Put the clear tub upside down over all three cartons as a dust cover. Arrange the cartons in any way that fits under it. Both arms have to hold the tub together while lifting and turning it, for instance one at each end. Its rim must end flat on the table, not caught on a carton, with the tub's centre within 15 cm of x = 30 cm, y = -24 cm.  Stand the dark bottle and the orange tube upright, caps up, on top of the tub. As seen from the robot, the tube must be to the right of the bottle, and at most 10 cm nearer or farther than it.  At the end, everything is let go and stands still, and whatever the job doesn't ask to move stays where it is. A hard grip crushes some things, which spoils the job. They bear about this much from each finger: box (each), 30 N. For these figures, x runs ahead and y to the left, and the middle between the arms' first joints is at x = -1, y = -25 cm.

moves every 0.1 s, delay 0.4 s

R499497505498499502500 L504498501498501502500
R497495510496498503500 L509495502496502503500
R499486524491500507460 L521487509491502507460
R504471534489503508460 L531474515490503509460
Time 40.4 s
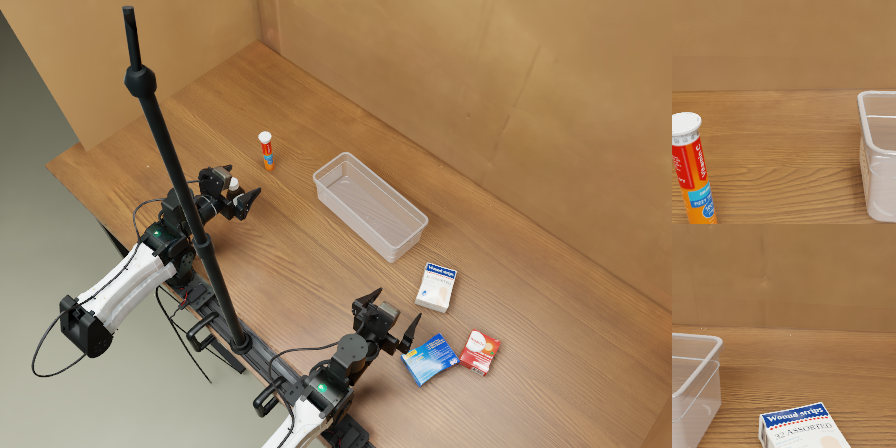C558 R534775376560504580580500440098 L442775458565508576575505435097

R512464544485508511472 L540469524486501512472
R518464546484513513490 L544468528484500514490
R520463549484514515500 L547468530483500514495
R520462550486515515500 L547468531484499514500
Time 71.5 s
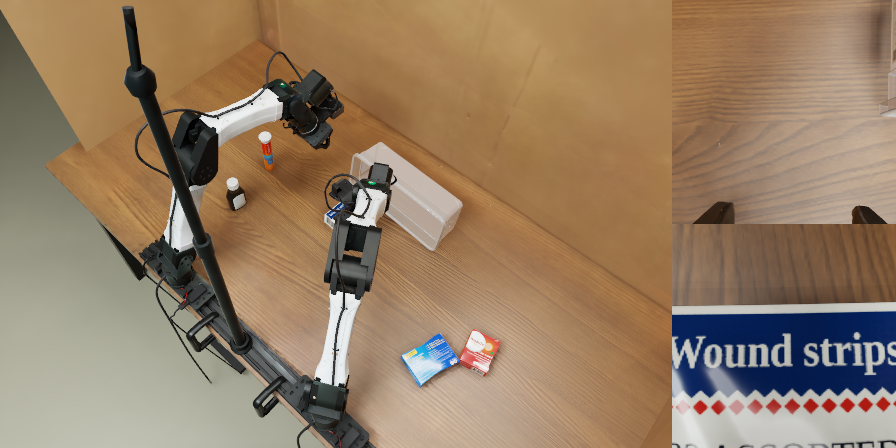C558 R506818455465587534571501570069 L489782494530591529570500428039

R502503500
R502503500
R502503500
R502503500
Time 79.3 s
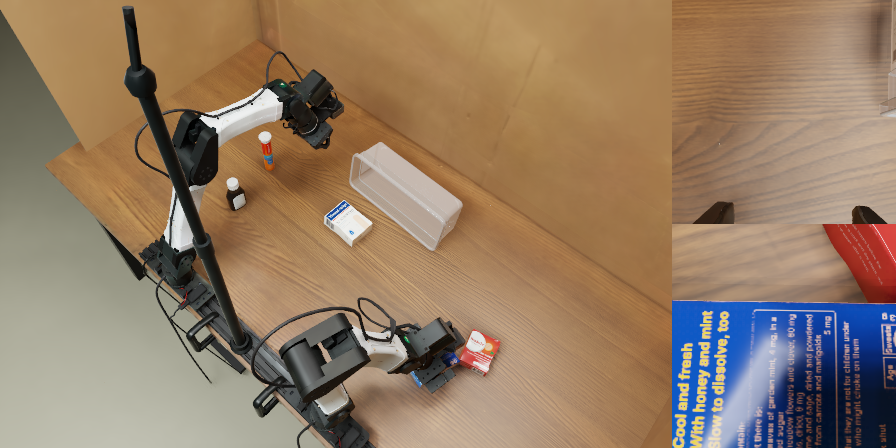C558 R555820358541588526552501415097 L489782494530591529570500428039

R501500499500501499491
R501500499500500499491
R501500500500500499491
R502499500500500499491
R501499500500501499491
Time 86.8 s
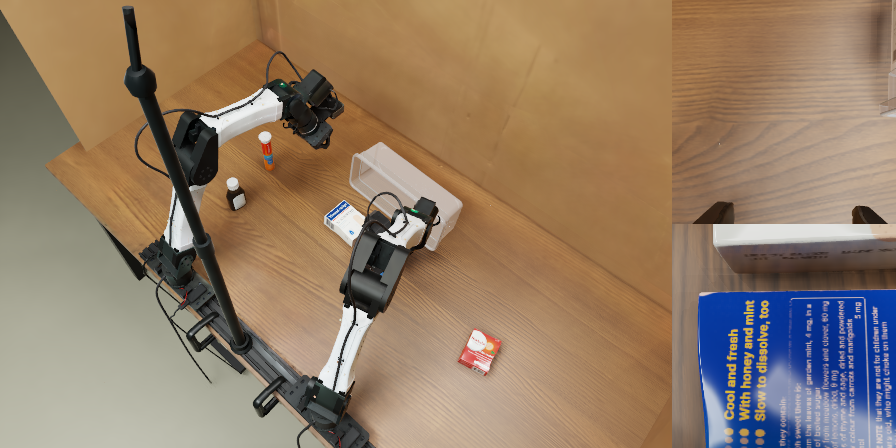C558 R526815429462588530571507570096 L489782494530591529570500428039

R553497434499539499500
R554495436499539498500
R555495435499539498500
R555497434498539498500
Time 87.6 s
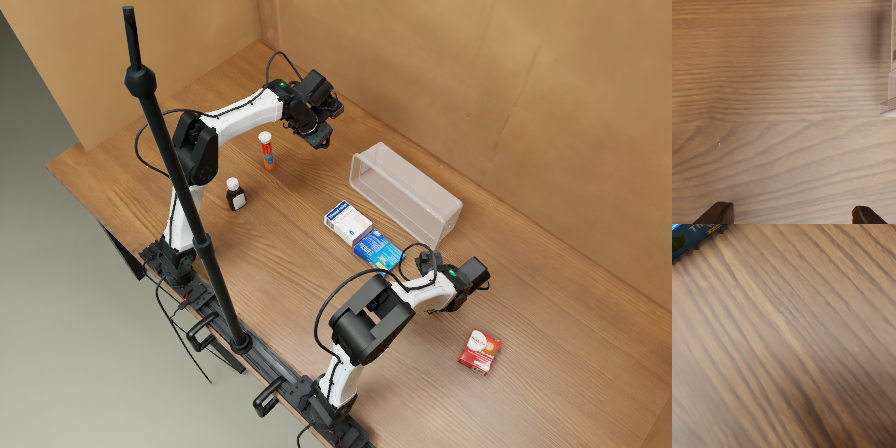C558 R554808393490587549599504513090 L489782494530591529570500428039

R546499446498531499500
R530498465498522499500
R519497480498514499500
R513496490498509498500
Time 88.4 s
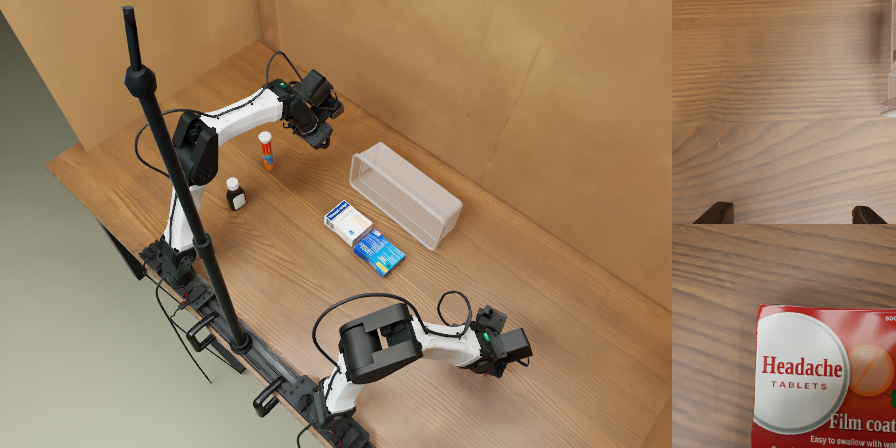C558 R579810363519587545589504455090 L489782494530591529570500428039

R509495495498503498500
R508495496499503498500
R506496498
R503498499
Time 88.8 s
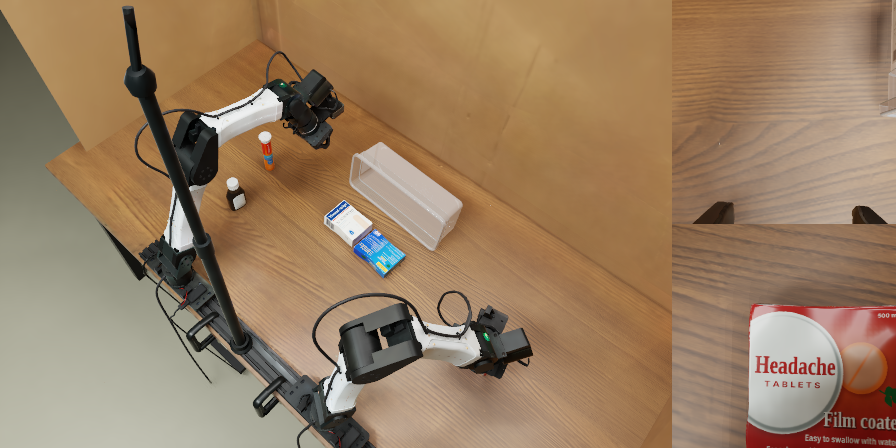C558 R579810362520588544588504453090 L489782494530591529570500428039

R502498500
R501498500
hold
hold
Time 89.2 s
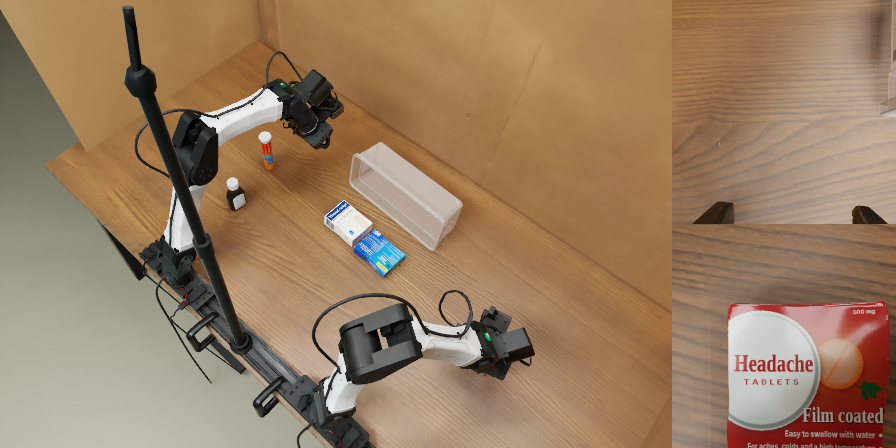C558 R581809361522588542587502451090 L489782494530591529570500428039

R501508500500498501500
R501516500500497503500
R500531504499497504500
R497542507499496504500
R500533509500496501500
R500524508500497500500
R495516507500497501500
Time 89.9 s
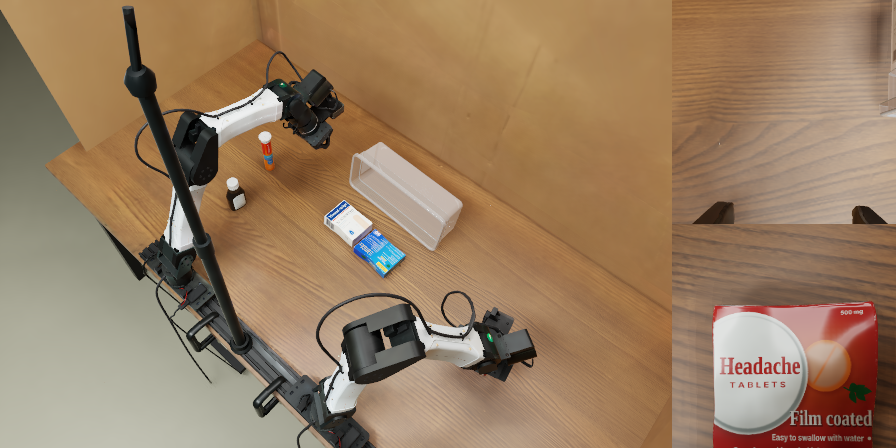C558 R583811361522588542587502450090 L489782494530591529570500428039

R490514505500497503500
R487513504499497503500
R488512504499497503500
R487513503499497504500
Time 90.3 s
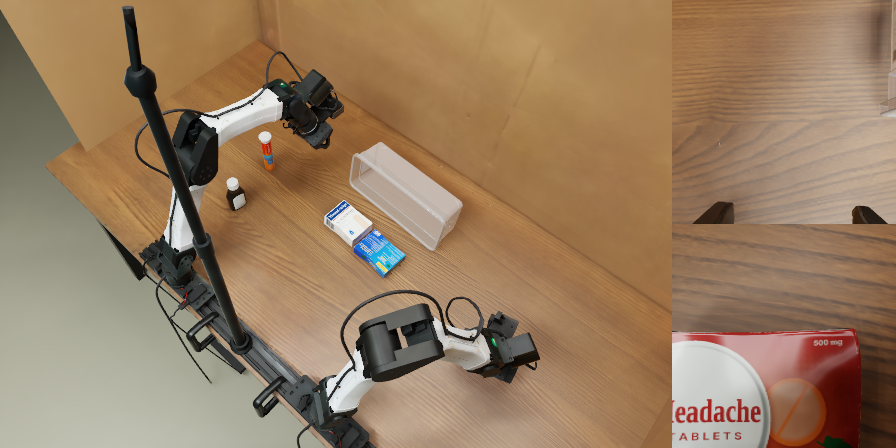C558 R588817362525587543587499450090 L489782494530591529570500428039

R486513503499497504500
R487512502499498504500
R491508501500498503500
R496504501
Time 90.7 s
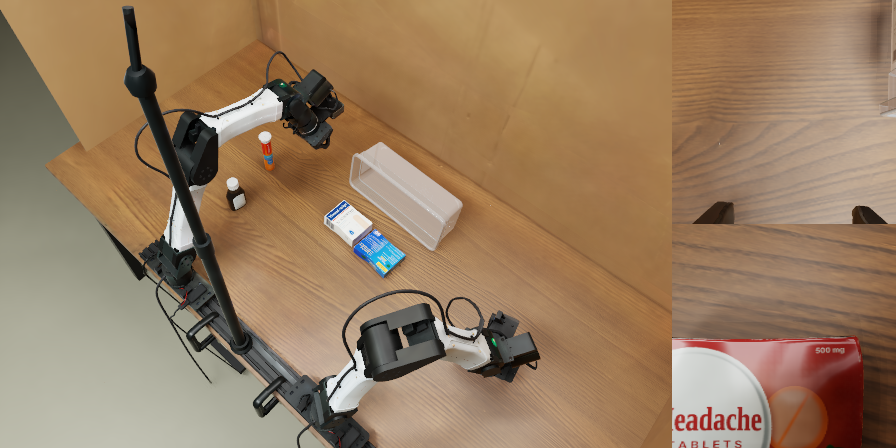C558 R588817363526587543587499451090 L489782494530591529570500428039

R497502501
R498500501
hold
hold
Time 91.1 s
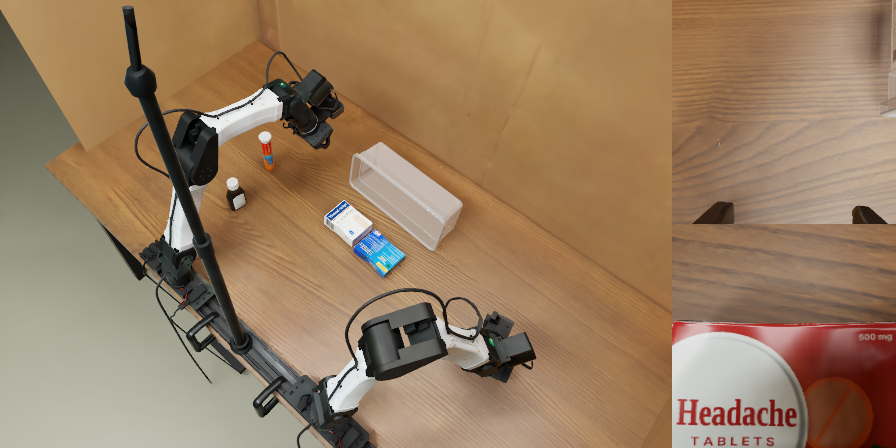C558 R585820363522588543588501452090 L489782494530591529570500428039

hold
R500499501500500500495
R500499501500500500495
R500499500500500500491
R500499500500500500491
R500499500500500500491
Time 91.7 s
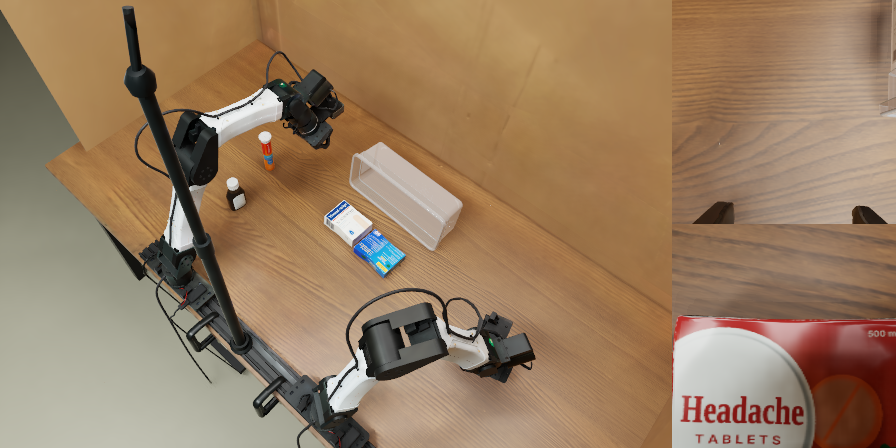C558 R585821363522588543588502452089 L489782494530591529570500428039

R501499500500500499491
R501499500500500499491
R501499500500500499491
R501499500500500499491
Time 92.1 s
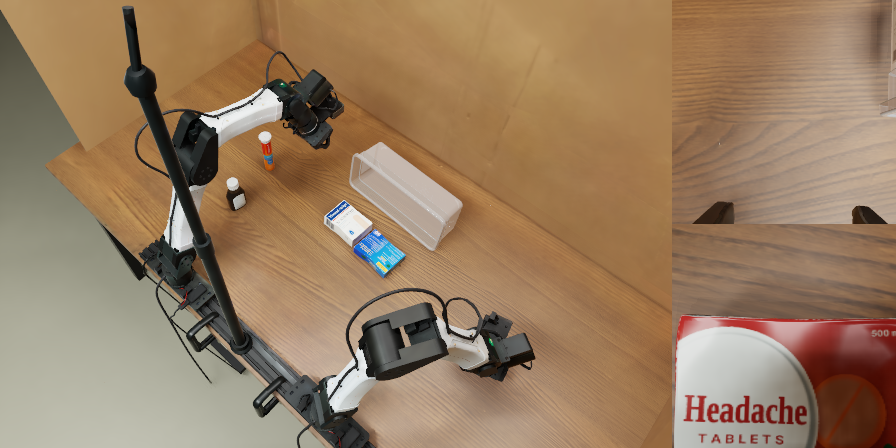C558 R585821363521588543588502453077 L489782494530591529570500428039

R501499500500500499491
R501499500500500499495
R501499500500500500495
R501499500500500500495
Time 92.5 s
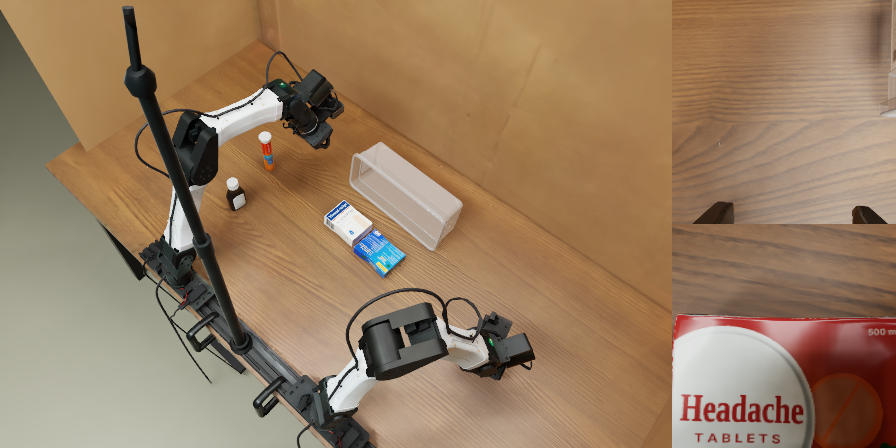C558 R585821363521588543588502453066 L489782494530591529570500428039

R501499500500500499505
hold
hold
hold
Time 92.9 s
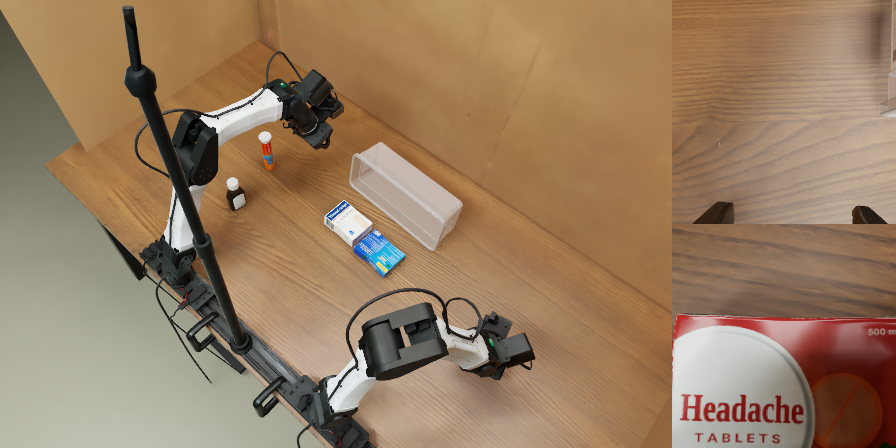C558 R585821363521588543588502453065 L489782494530591529570500428039

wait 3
R505486502501500497500
R510473505501499495500
R505457511501497495500
R503442516502494494500
R492442532502486492500
R479451545503479493500
R463472558502471497500
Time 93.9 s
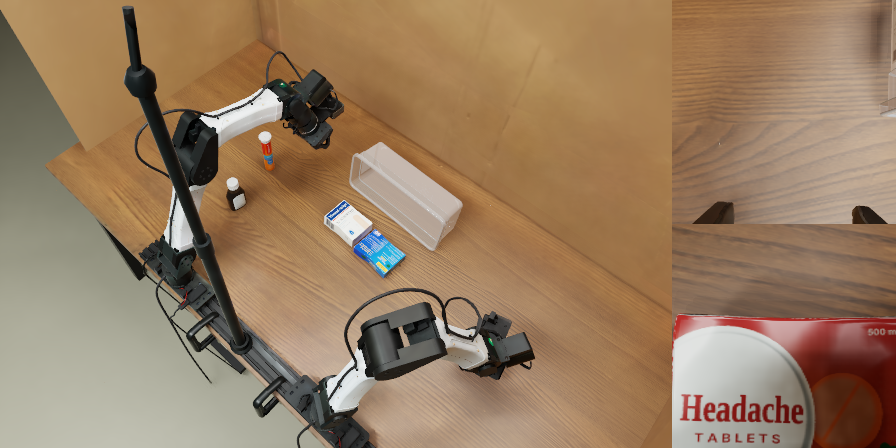C558 R583819363520588543588503453065 L489782494530591529570500428039

R456485564502467499500
R455488566502465499500
R454487567503465499500
R455488567503465499500
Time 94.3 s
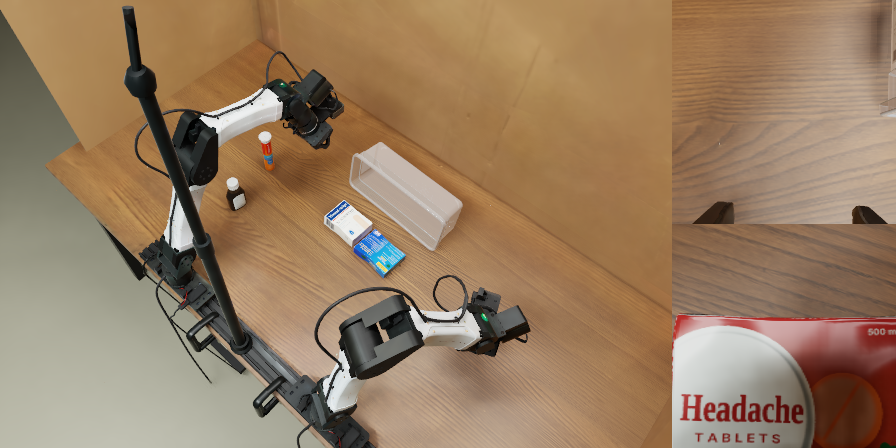C558 R576807374513588545595502469065 L489782494530591529570500428039

R453490567502465499500
R453490566503465499500
R453490567503466499500
R454492563503467500500
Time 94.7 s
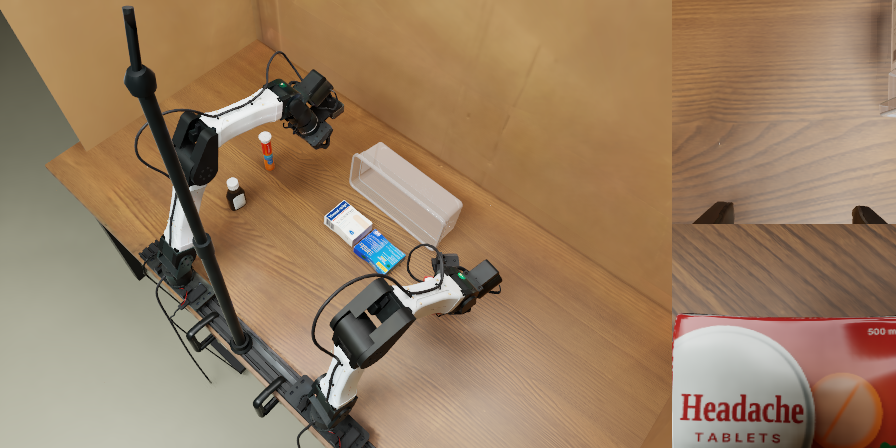C558 R558805395494588547600502508065 L489782494530591529570500428039

R455494560502468501500
R464508542501475502500
R473521527500481503500
R486533508498490503500
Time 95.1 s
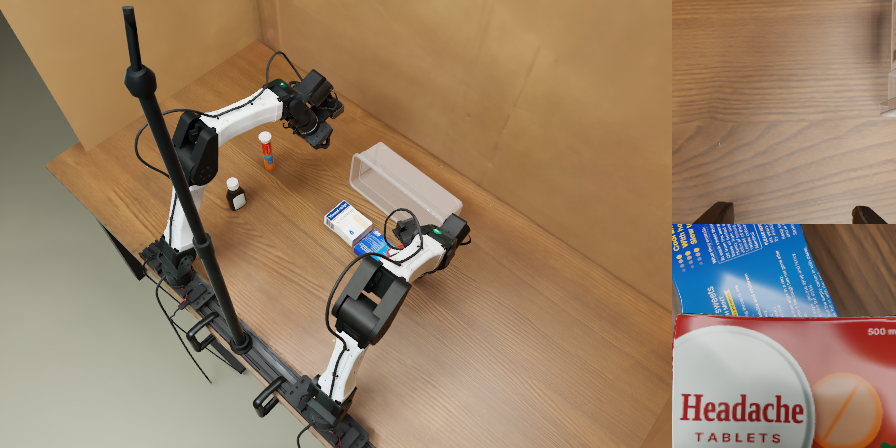C558 R540802417477588541589502546065 L489782494530591529570500428039

R496537501498495503500
R502523503502499501500
R503514503502500501500
R503506502
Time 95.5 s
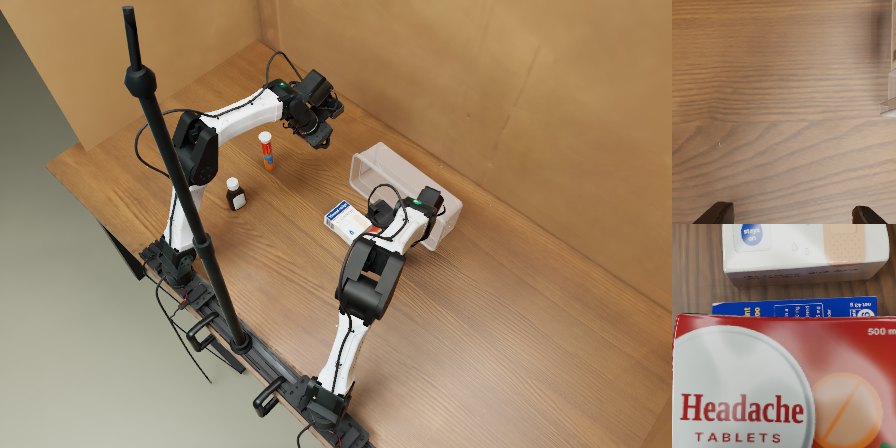C558 R527808429465588531572505569065 L489782494530591529570500428039

R501505500
R500505499
R500505499
R501505498
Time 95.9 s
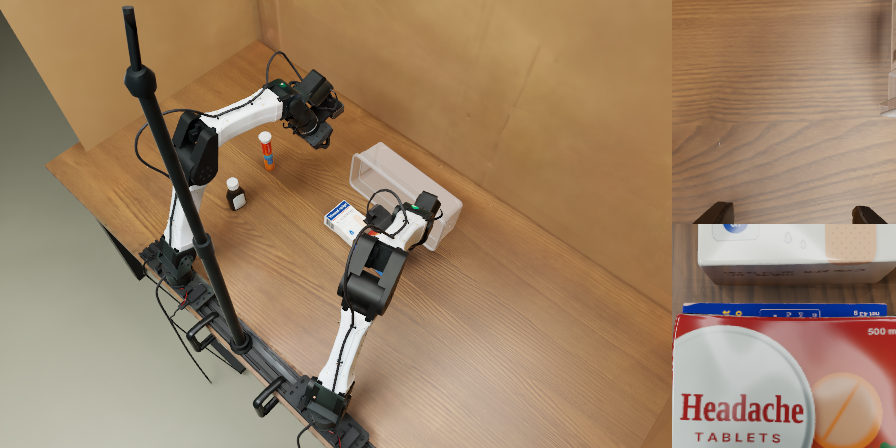C558 R528812431466588533571501570065 L489782494530591529570500428039

R501505498
R500505499
R500504499
R501502499
R501501499
hold
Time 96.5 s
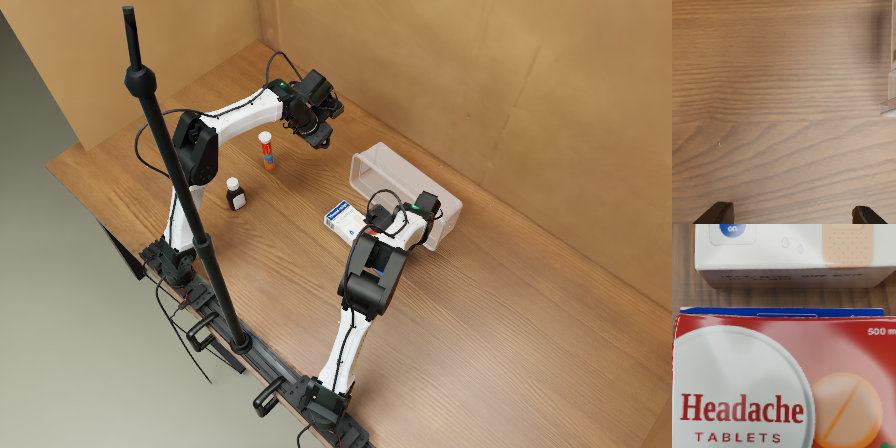C558 R527813431465587534571501570065 L489782494530591529570500428039

hold
hold
R502500500500500499533 L501501498
R502500500500500499533 L503502496
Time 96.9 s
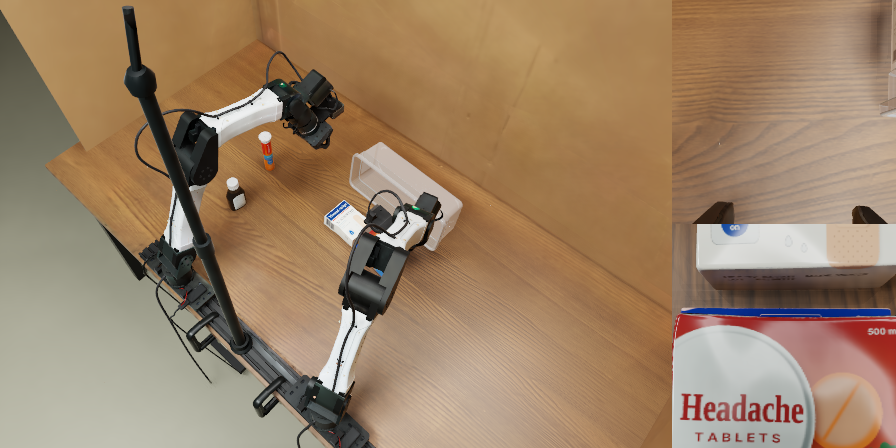C558 R527813431464587534571502570065 L489782494530591529570500428039

R502499501500500499517 L505504493500501501500
R501499501 L507505491
R504486506503500497500 L511506488
R506473510505500496500 L513507486
R508455509506501496500 L513508486
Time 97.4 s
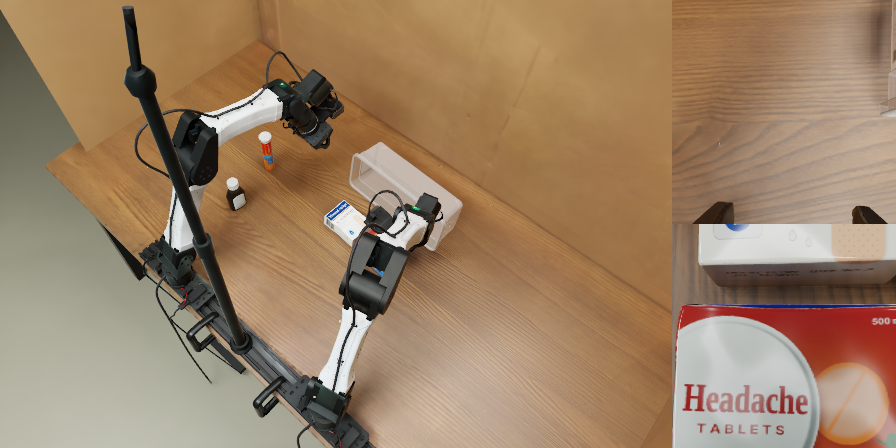C558 R527814431463587533571503570097 L489782494530591529570500428039

R508440507506502496500 L512509488
R511440499504511496495 L512511488
R514443495503520496495 L512511488
R522456493500535497491 L513512488
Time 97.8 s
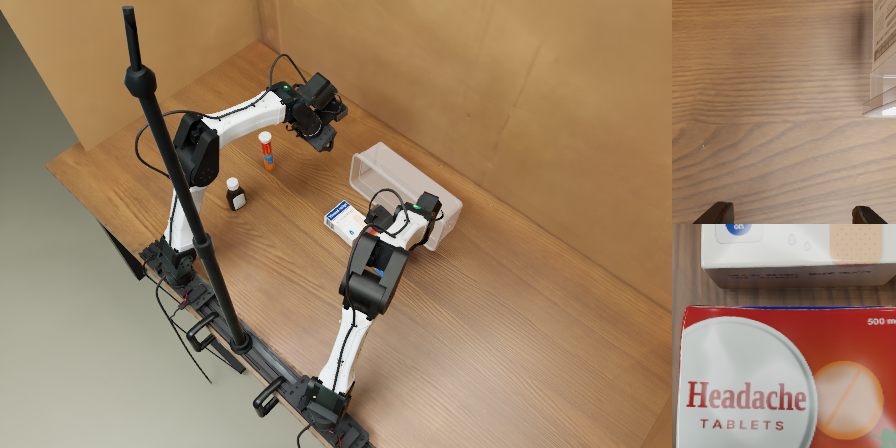C558 R527812431463587532571504570097 L492782491530591529569500428039

R528469491497546498491 L513513488
R532479491496554499491 L514514489
R534481491496558500491 L514513489
R538481494496561501491 L515511490
